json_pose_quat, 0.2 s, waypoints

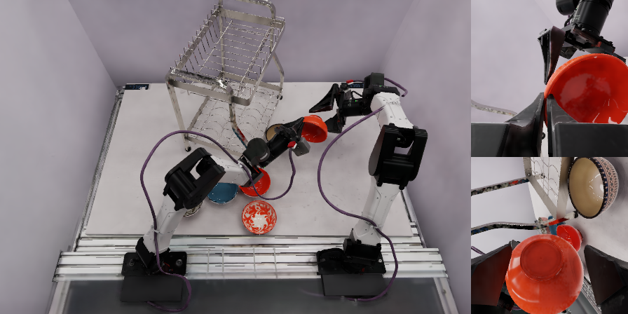R 441 -231 182, 28 85 -43, -13 -42 -90, 85. L 395 -168 225, 52 -79 32, -50 -59 -64, 5. Camera -177 25 969, 51 2 -86, 0 -100 -3
{"right": {"position": [0.441, -0.231, 0.182], "rotation": [0.524, -0.837, 0.132, -0.087], "gripper": 0.085}, "left": {"position": [0.395, -0.168, 0.225], "rotation": [0.099, 0.378, -0.444, 0.806], "gripper": 0.005}}

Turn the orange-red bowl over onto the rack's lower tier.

{"right": {"position": [0.436, -0.228, 0.187], "rotation": [0.522, -0.838, 0.130, -0.093]}, "left": {"gripper": 0.000}}
